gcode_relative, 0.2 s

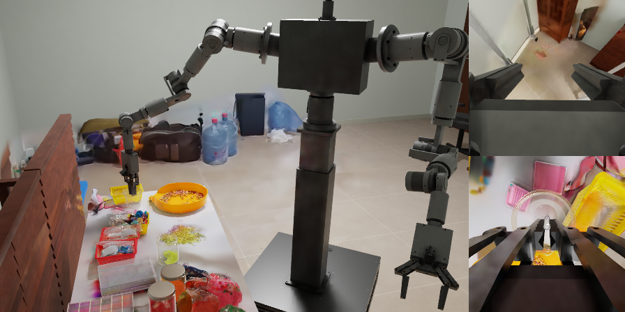R 268 -832 82, 1 0 -100, -36 -93 0, 8. L 699 463 223, 74 -1 -67, -2 -100 0, 74. Base. Camera 1671 422 930, -84 -42 -34, -45 89 0

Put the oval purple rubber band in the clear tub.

T1 G91 G1 X0.5 Y0.1 Z-22.8 A0.0 B0.0 C-0.1 S1.4
